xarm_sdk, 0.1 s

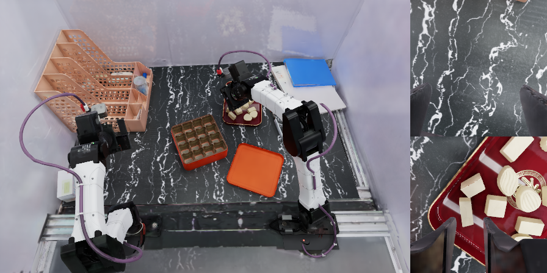R 468 -71 72, 45 29 -84, 56 -83 2, 28. L 240 365 174, 67 18 -72, 25 -97 -1, 92. Camera -195 21 954, 51 2 -86, -1 -100 -3
right.set_servo_cartesian([468.4, -71.4, 71.9, 178.6, -32.4, 35.0])
right.set_gripper_position(261)
left.set_servo_cartesian([239.6, 365.5, 173.8, -179.4, -44.1, 13.8])
left.set_gripper_position(850)

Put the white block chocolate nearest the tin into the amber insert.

right.set_servo_cartesian([468.1, -68.6, 72.0, 178.8, -32.4, 35.4])
right.set_gripper_position(250)
left.set_servo_cartesian([241.4, 365.3, 176.9, -179.9, -44.7, 14.1])
